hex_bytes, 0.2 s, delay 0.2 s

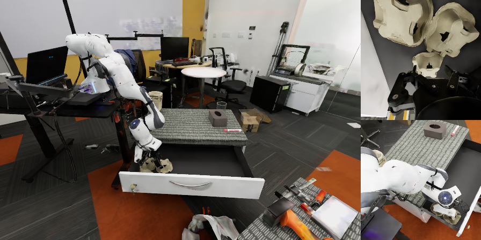R -127 742 784, 35 93 9, -20 -2 98, 88. Camera 598, 0 47 88, 100 0 0

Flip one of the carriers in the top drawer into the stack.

803804800800800800000
